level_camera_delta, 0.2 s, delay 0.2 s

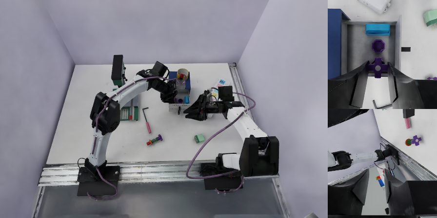R 119 749 419, -90 38 21, 32 91 -26, 30. L 61 811 544, 76 65 -2, -2 0 -100, 37. Camera 954, 1 86 51, 100 -1 0

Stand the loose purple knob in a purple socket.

R500500500500500500499 L500500500500500500515
